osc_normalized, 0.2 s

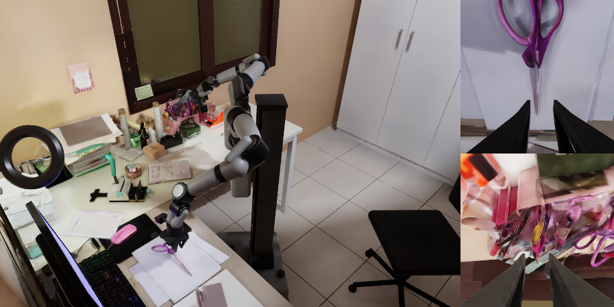R 264 -578 198, 27 -58 -77, 92 40 2, 25. L 293 440 92, 0 -2 -100, -76 -65 1, 24. Base. Camera 127 1309 1111, -3 -82 -56, -100 4 0

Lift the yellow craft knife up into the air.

[0.000, 0.000, 0.000, 0.000, 0.000, 0.000, 0.41, 0.000, 0.007, 0.012, 0.009, 0.000, -0.001, 0.42, 0.000, 0.000, 0.000]
